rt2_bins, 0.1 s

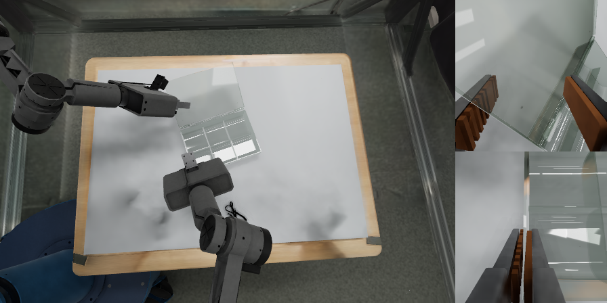R 394 100 47, 6 54 -84, 99 -12 0, 2. L 432 248 83, 69 -7 -72, 44 -74 50, 44. Camera 389 -33 727, 15 18 -97, 89 -45 5

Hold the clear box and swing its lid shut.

0 128 128 128 128 128 128 255 128 125 132 137 128 120 109
